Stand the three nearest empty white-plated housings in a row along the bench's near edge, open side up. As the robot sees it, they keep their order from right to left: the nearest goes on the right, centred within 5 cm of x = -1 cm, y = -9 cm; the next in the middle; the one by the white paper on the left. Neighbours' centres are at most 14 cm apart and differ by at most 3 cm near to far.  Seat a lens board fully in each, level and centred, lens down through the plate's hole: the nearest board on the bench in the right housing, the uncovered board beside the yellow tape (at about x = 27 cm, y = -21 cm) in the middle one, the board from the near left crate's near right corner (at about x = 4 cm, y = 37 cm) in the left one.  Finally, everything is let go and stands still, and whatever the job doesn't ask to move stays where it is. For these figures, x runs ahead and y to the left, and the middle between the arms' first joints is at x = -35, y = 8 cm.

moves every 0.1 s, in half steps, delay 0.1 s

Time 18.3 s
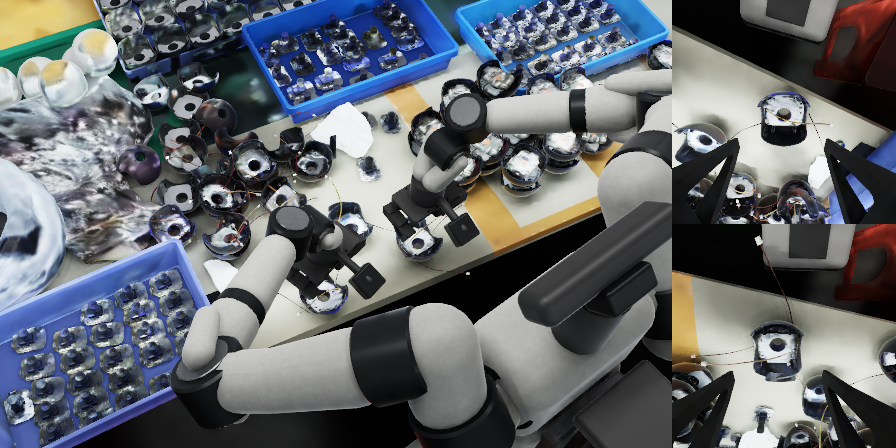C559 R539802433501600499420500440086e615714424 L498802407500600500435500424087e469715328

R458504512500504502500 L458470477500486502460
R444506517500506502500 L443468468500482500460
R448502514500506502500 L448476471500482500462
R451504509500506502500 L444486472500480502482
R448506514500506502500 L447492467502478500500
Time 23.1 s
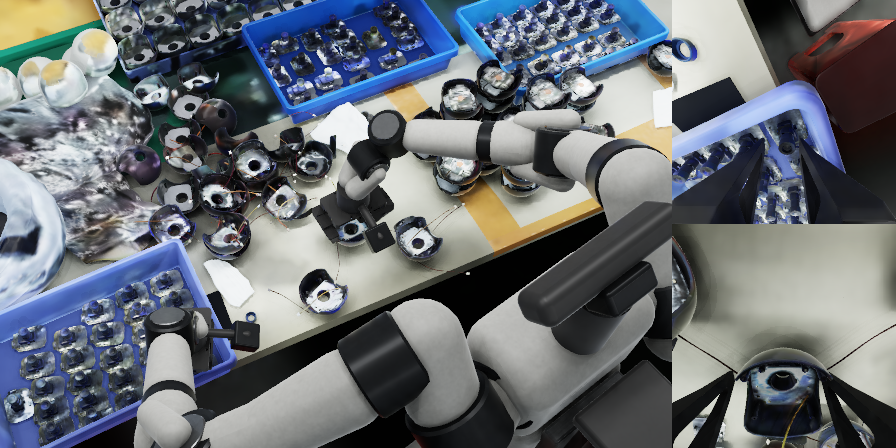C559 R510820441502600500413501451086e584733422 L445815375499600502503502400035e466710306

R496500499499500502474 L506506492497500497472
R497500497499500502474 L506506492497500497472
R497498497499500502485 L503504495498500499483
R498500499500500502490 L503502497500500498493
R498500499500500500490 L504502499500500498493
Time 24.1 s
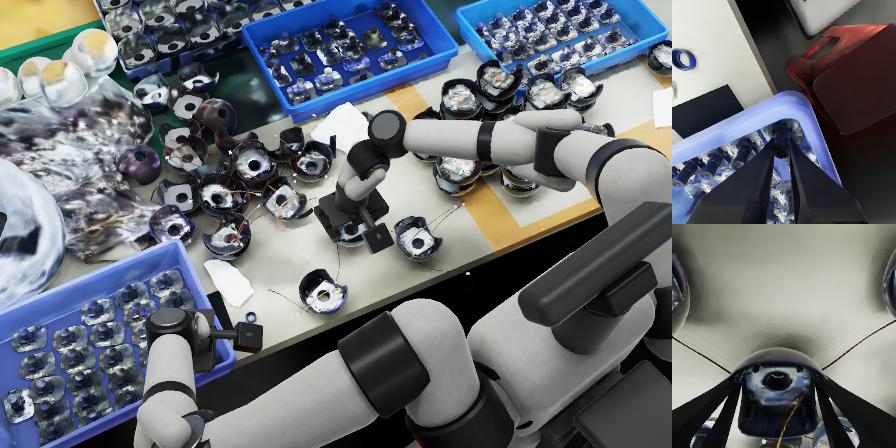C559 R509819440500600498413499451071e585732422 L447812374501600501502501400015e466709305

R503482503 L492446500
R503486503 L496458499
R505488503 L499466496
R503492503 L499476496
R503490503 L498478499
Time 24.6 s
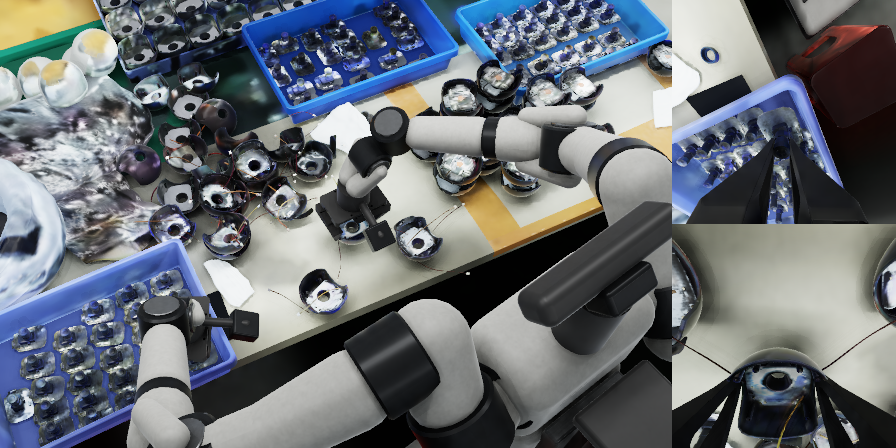C559 R509817440500600499413499451071e586731423 L446804375500600501502501400015e467703302

R503490503 L500480498
R501490504 L500480500
R501492504 L500482498
R501492504 L500482498
R502490501 L500482498
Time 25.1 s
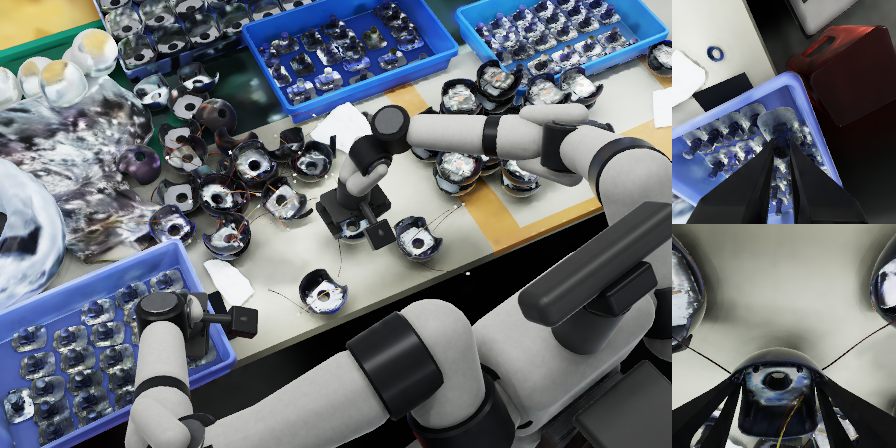C559 R509816440500600499413499451071e586731423 L446801374500600501502501400015e467701301

R503490503 L498482499
R503494503 L500486498
R501496504 L500490500
R501496504 L502494500
R503496503 L502494500
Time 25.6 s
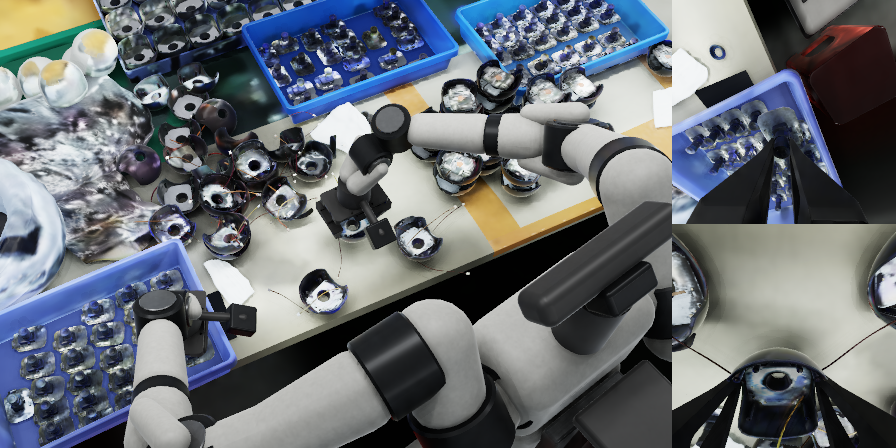C559 R510815440500600499413499451071e587730423 L445799374500600501503501400015e467700301

R501496504 L502494500
L502494500
L500496498
hold
hold
hold
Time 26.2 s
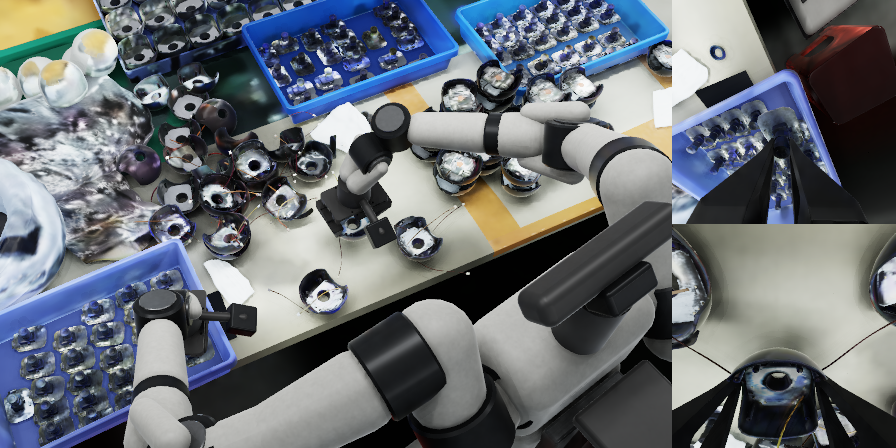C559 R510814440500600500413500451071e587730423 L445798374500600501502501400015e467699301

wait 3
R504500491500494500490
R508500482500490500490
R516500463500478500490
R524500451500468500490
R526500443499462502490
R526498443499460502490
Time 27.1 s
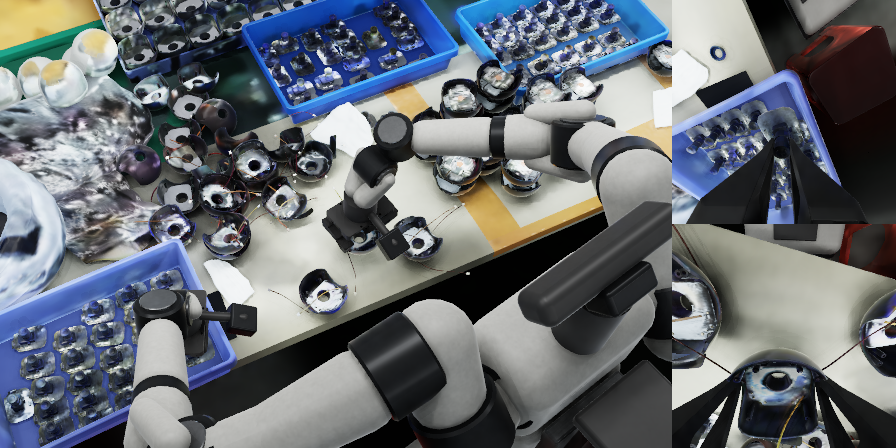C559 R513814431501600500423501437071e590729423 L445798374500600501502501400015e467699301

R525508449500468502490
R522516454500474502490
R517526467498486500490
R515534476498492499490
R505526487
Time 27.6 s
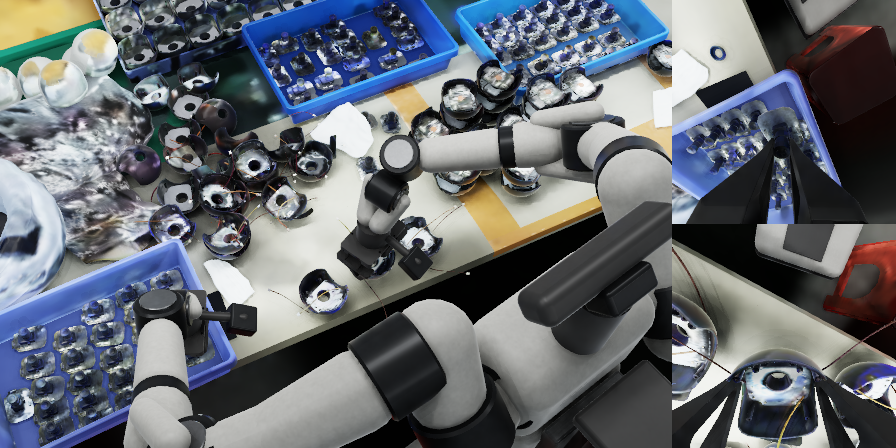C559 R518817422500600501438501421071e593730423 L445798374500600501502501400015e467699301

R502516489
R499508494
R501506494
R501506496498500500514
R501504494498500500510
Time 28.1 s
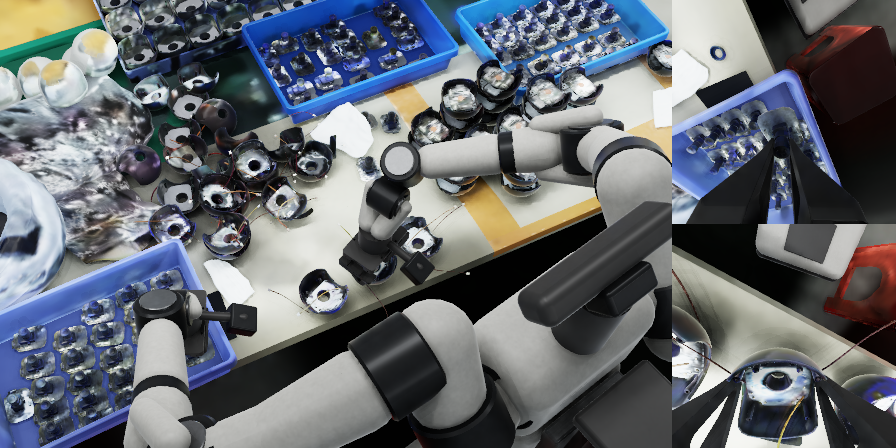C559 R518819421501600501439501421073e594731423 L445798374500600501502501400015e467699301

R501504496498500500507
R501504496
R499504496
hold
R500494500
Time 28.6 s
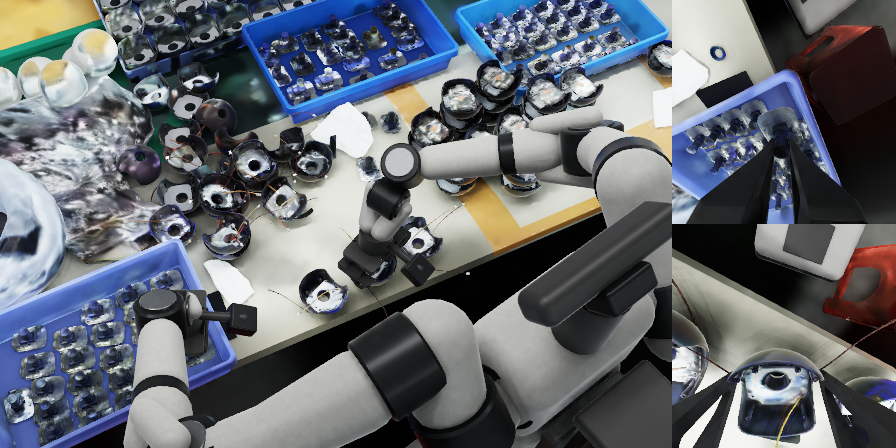C559 R519820420500600500439500421081e594731423 L445798374500600501502501400015e467699301

R500486500
R500466502
R499446502
R500430508
R502424510
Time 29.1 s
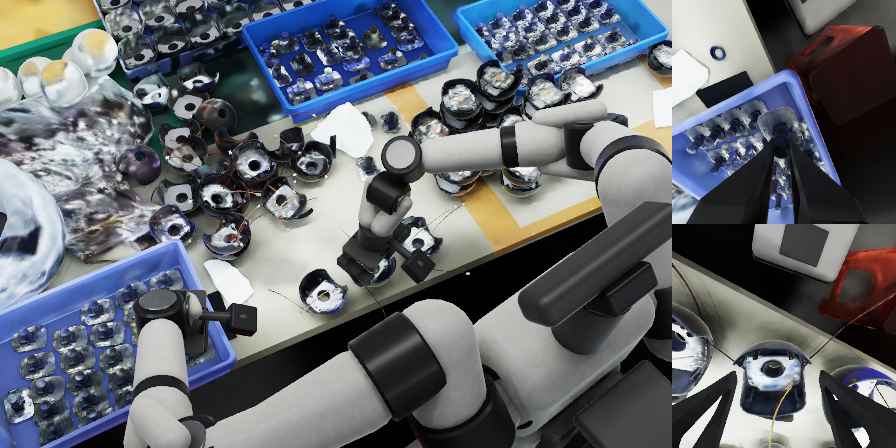C559 R518813419500600498439498421081e595728424 L445798374500600501502501400015e467699301

R502438510
R502454510
R503478505
R503492505
R503498505
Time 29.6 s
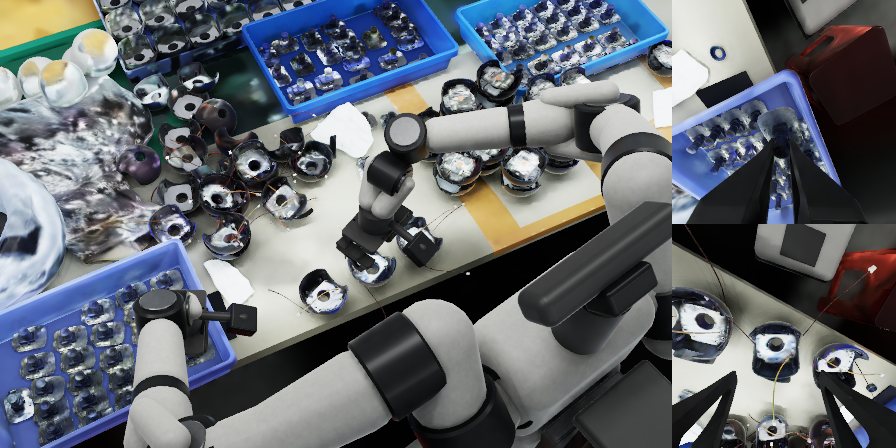C559 R518802419500600499439499420081e596721425 L445798374500600501502501400015e467699301

R505498503
R505498503
R503498503
hold
hold
hold
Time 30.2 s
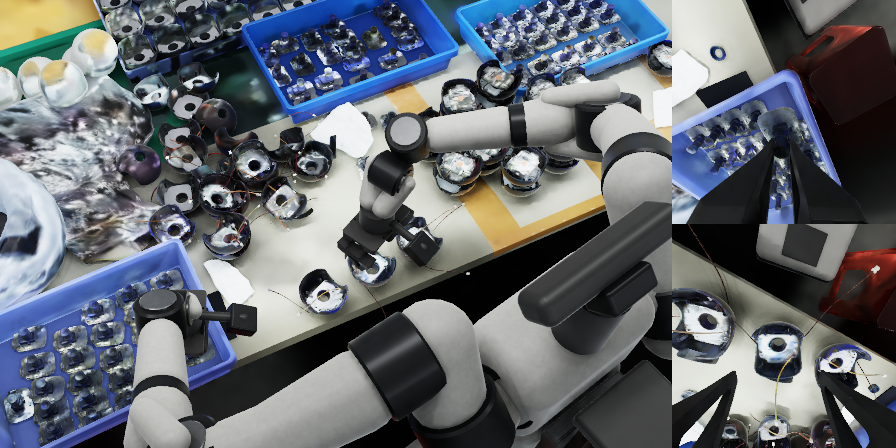C559 R518802420500600499439500421081e596721426 L445798374500600501502501400015e467699300

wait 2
R496490499497502503500 L503490505503500493490
R492480500491502506500 L508480508506498488490
R480460501484506512500 L512460518512494481490
R470444503477508516500 L511444522515490474490
R468440503473510518500 L512444526516488470490
R472448504473510518500 L514454524515488468490
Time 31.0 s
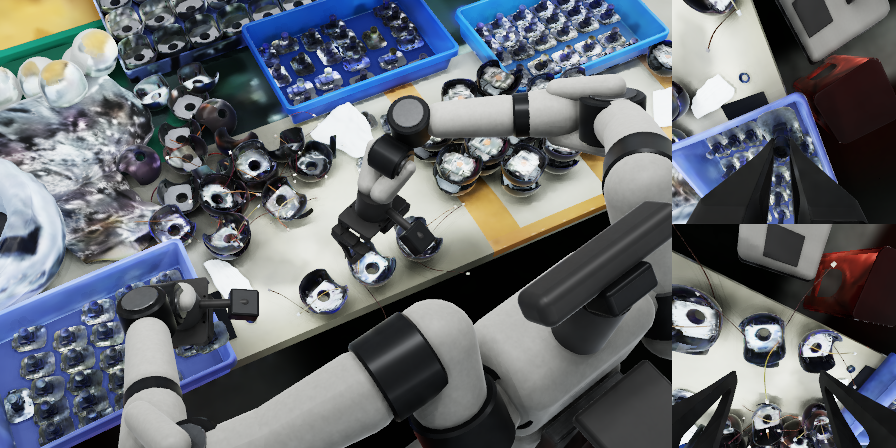C559 R513792418490598485437482425081e597719426 L452789379521597511508509401015e468698299

R480462503473510517500 L518470523517488465490
R480470503471510517500 L517480521517488465490
R480476503469510517500 L521490518515488466490
R484482500469510517500 L523490521517488465490
R481480496469510517500 L525486527517488465490
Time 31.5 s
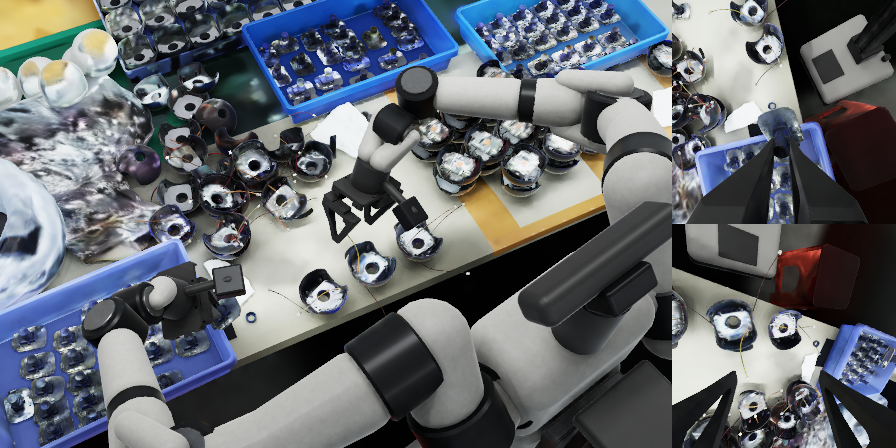C559 R508784419476591466435458436081e599719427 L457782383545586526521518404015e467700299

R481478496469510517500 L525486527516488463490
R481478498469510517500 L524488525516490463490
R479478497470510519500 L522488524517488465490
R476478495470510519500 L524488523517488465490
R478476495469510517500 L522486526519490465490
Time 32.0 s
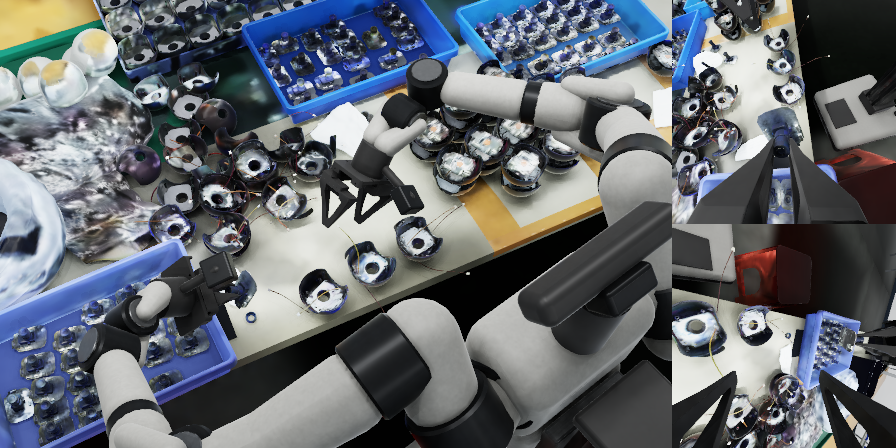C559 R504778419459575448439435455081e599723426 L463778389565563542537522410015e466706300

R478476495469510517500 L522486526519490465490
R477474497470510519500 L524488525516488463490
R477476497470510519500 L524488525516488463490
R478476495470510519500 L522486526517488465490
R478476495468510520500 L524486525517490465490
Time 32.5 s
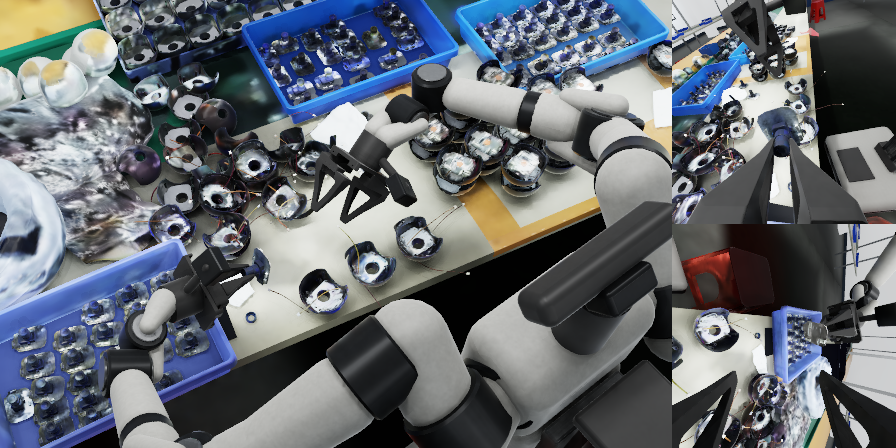C559 R498770418443551436448417480081e598730425 L470773396576529558554521418015e467716301

R479474497468510520500 L524484525518490463490
R478482493470510519500 L524484525518490463490
R475486487470508519500 L524486525518488463490
R475496479469508517500 L524486523517490467490
R475500479473508517500 L523486521516492472490
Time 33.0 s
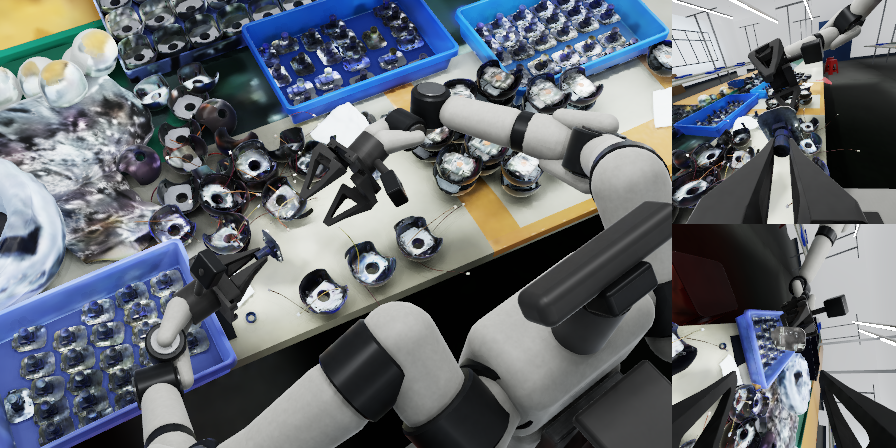C559 R493766417433527431460409503081e596736422 L475769401575499566566513426015e468724302

R479502482478508513500 L519486518511494477490
R482502486489504507500 L509492510506496488490
R487504489 L503496505
R488500491
R488500491
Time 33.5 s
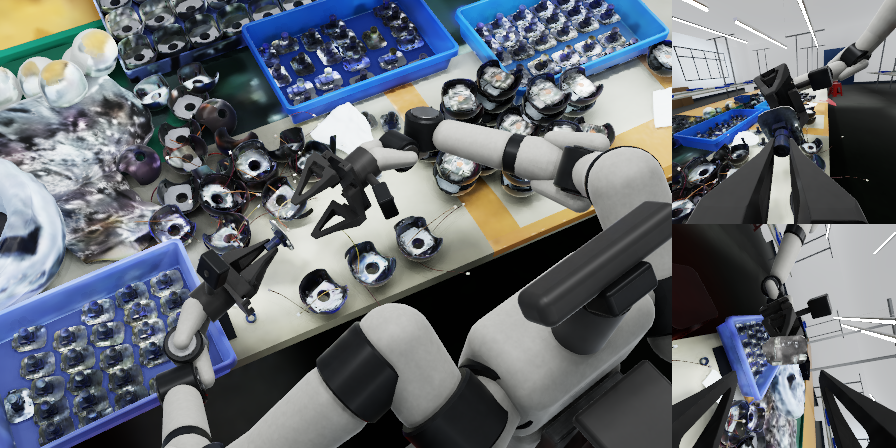C559 R489766413429515431466407515081e594743419 L478767403572486568569509429015e469729302

R489500490
R489502490
R489504490
R492502492
R497502497
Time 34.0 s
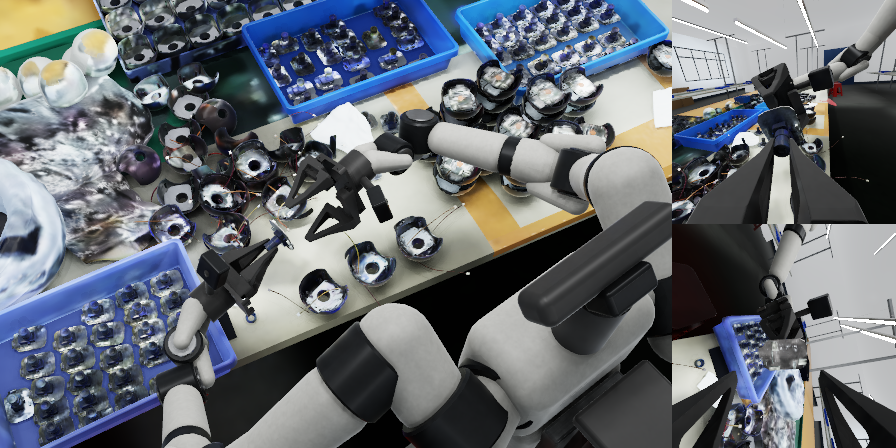C559 R486766412429515431466407515081e593744419 L478767404572486568569509429015e469729302

hold
hold
hold
hold
hold
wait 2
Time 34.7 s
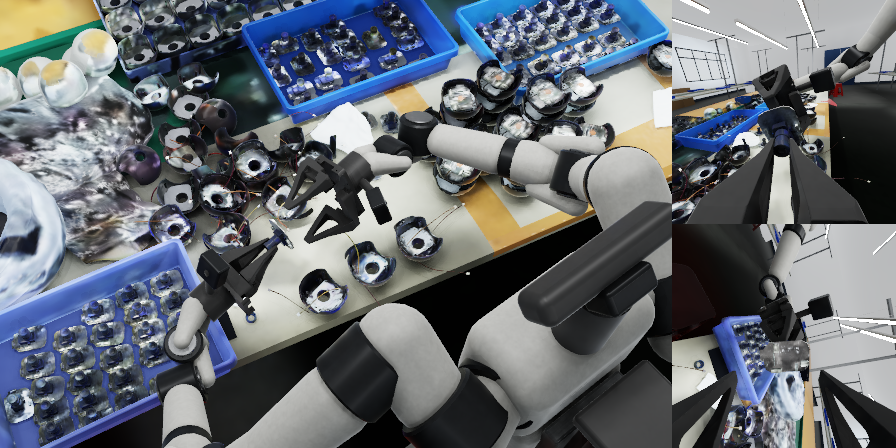C559 R486767411429515431466407515081e593744418 L478767404572486568570509429015e469729302

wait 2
R489496490505500505494
R481494482508498508494
R484492483506498509500
R487492487503500505500
R488494491503500503500
R487496489
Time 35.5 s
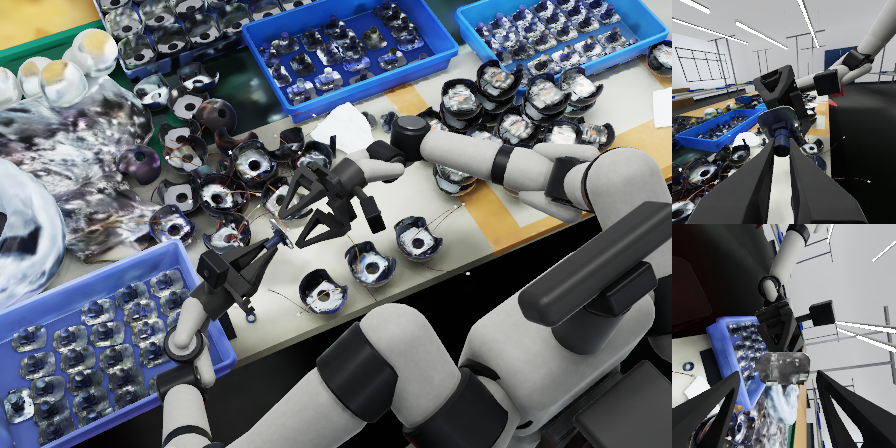C559 R483766408429515431470405511075e591747417 L478767404572486568570509429015e469729302

R489496490503500503500
R490498494
R493498496
R493496496
R493498496
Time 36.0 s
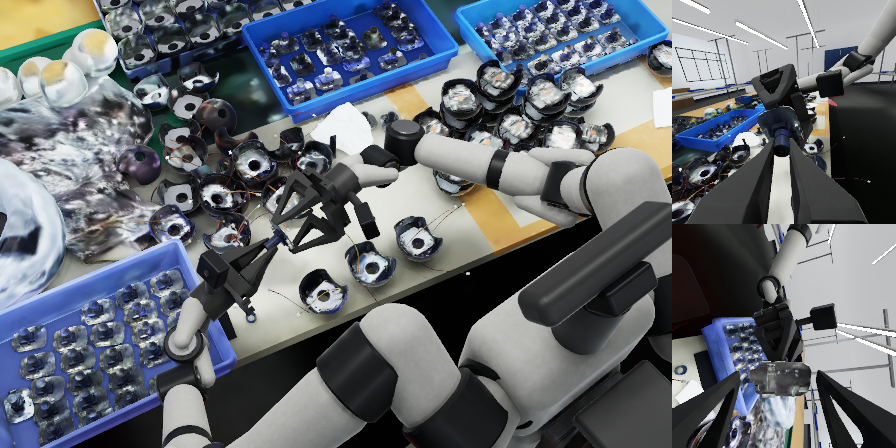C559 R481766405429515431471405509075e590748416 L478767404572486568570509429015e469729302

R492500494
R495500495
hold
R498500500500500502470
R498498500500500502470
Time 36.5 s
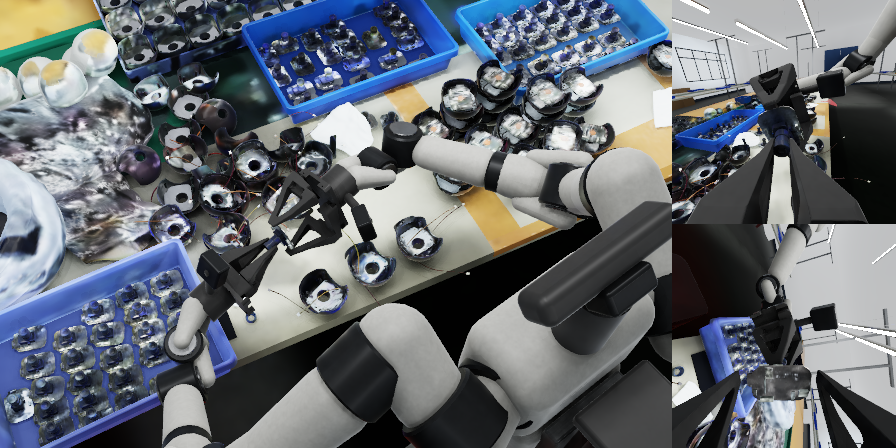C559 R480766405429515431472404509069e590748415 L478767404572486568570509429015e469729302

R498498500500500500483
R500498500500500500490
R500500502500500500490
R500500502500500500490
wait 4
L500500500500500500522
L500500500500500500522
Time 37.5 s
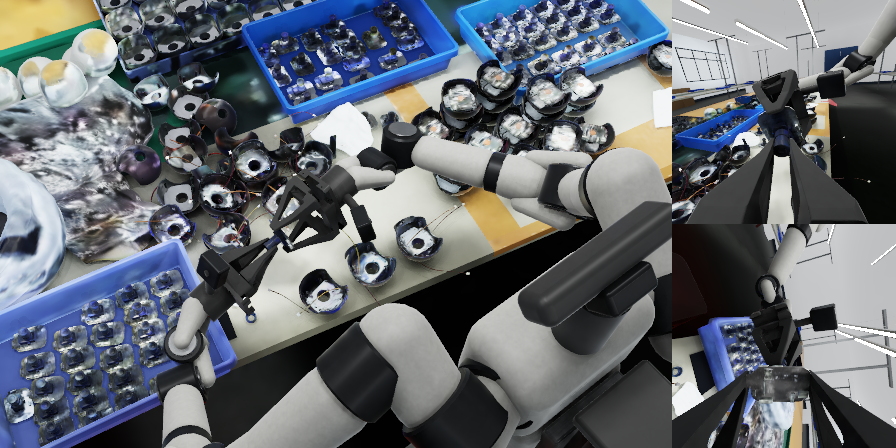C559 R480766404429514431472404509056e589749415 L478767404572486568570509429018e469729302

L500502500500500500518
hold
hold
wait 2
R502500501502500500490 L489502490
R505500505505498497490 L482504484
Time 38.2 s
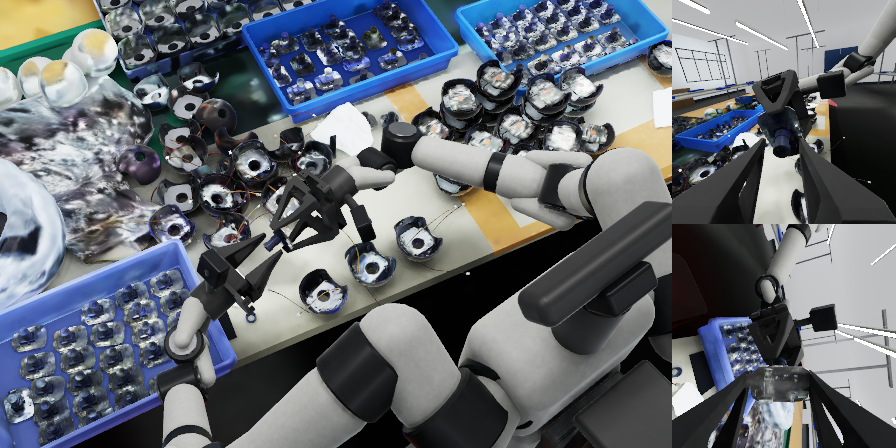C559 R480766404429514431472404509056e590748416 L478767404571485568570510429035e469729302

R511504510510498491490 L466508467
R515502513516496488490 L450514452
R519514510523494484490 L438514453
R516522507528494481490 L435510460
R511516504520496487490 L460506477
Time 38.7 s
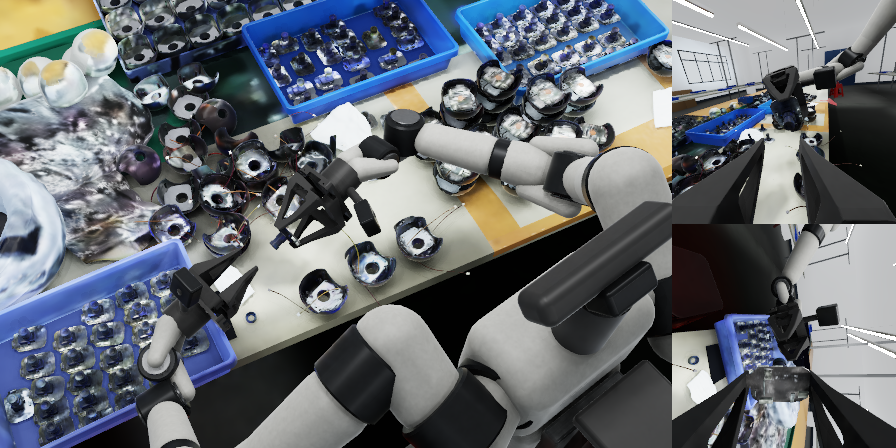C559 R482767406432527431465406498056e591744418 L467768396571485568570510429035e469730300

R513520501521494485490 L488506491
R516532500528492479490 L505506495
R516532500536492477490 L505506497
R515530505536492477490 L505504497
R517534504533492476490 L504502499
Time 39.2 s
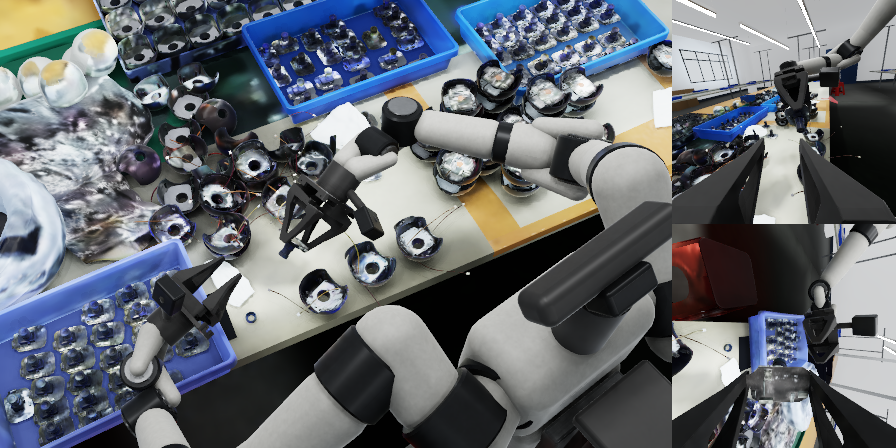C559 R486774405444554437450418473056e592736422 L463768394571486569570511430035e469730300

R517534504533492476490
R517532504536492477490
R517530504536492477490
R517530504534492478490
R517530504534492478490
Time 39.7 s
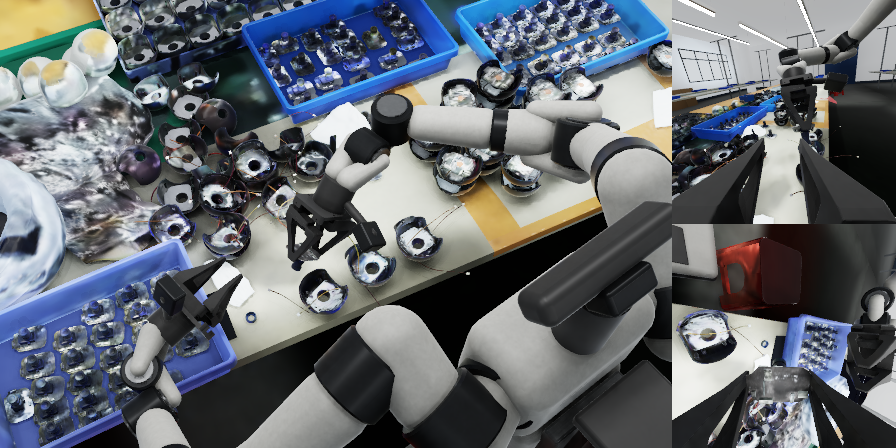C559 R490783405462580453439440448056e590729424 L463768394571486569570510429035e469730300

R515530503534492478490
R515528501534490478490
R512526499534490478490
R513524501534492478490
R512526499534490478490 Le503508493
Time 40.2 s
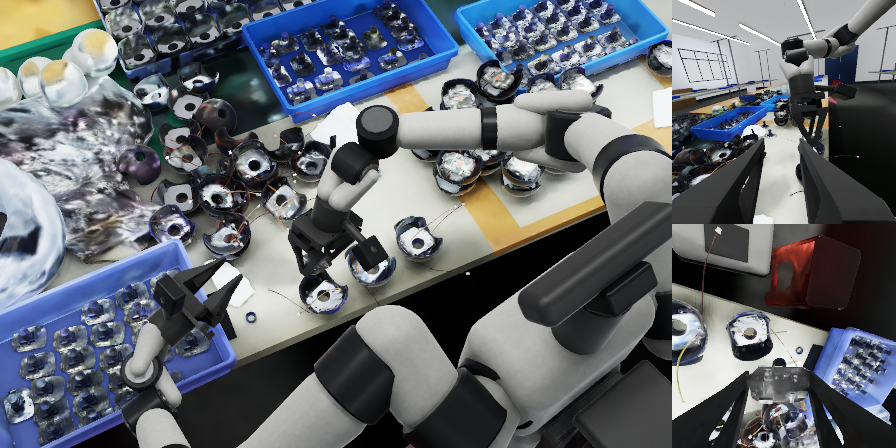C559 R494791405483596476433471431056e585725424 L463768394571486569570510429035e469730300

R512528499534490478490 Le503510493
R506534501528492481490
R505536505522494487490
R506536507518498490490 L496498499
R505528503512498491490
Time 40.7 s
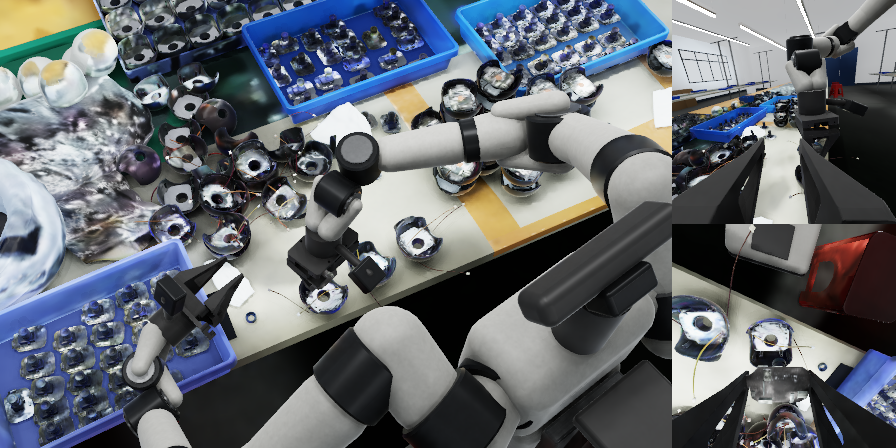C559 R496799405498600497436496423056e579724423 L463768394571485568570510429035e470731300

R502524501507498494490
R503522503
R504522501
R504520499
R504518499
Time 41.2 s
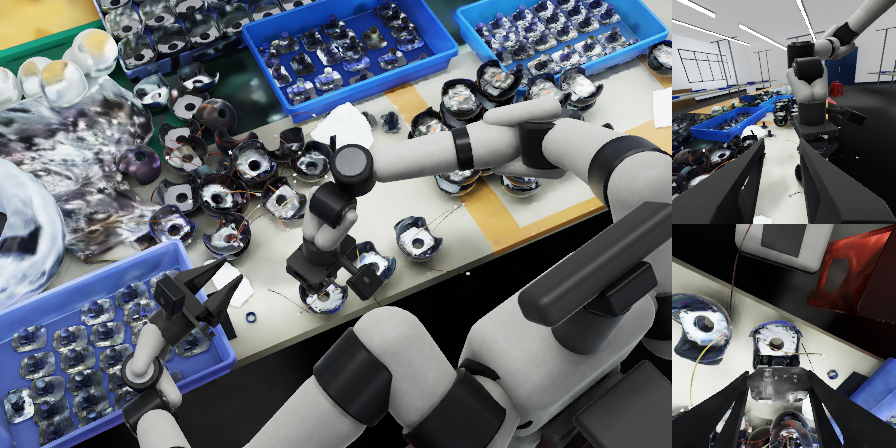C559 R496802406500600500436500423056e577725422 L463768394571485568570510429035e470731299

R503518497
R504518499
R503514497
R503508497
R501506498
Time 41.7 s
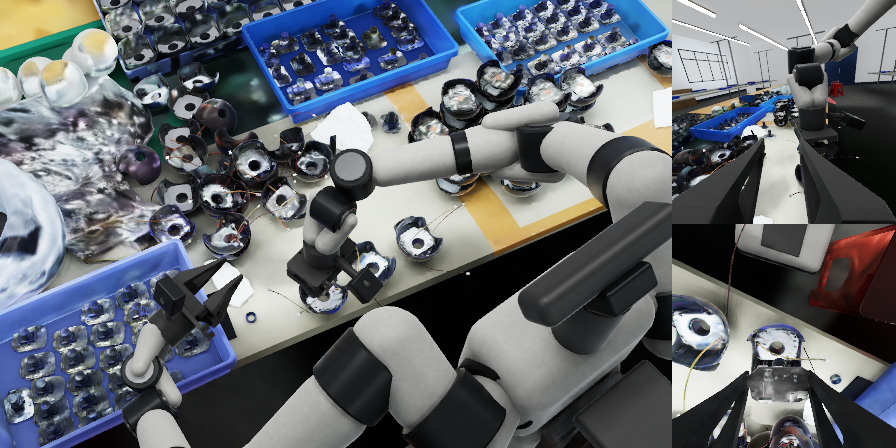C559 R496805406501600500436501423056e577727421 L463768394571485568570510429035e470731299

R502506500
R502506500
R504506499
R504504499
hold
hold
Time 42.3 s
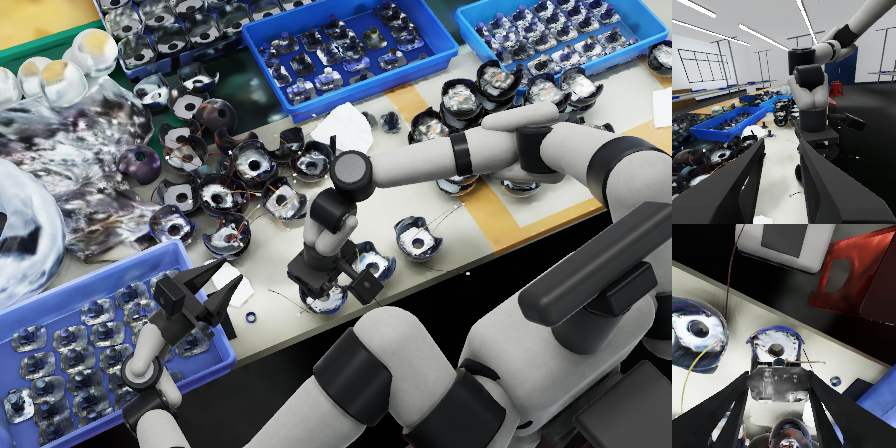C559 R497806405501600500437500423056e577727421 L463768394571485568570510429035e470731299

hold
R500504502
R501508504
R503512505
R501510506
R499510506
R499510504
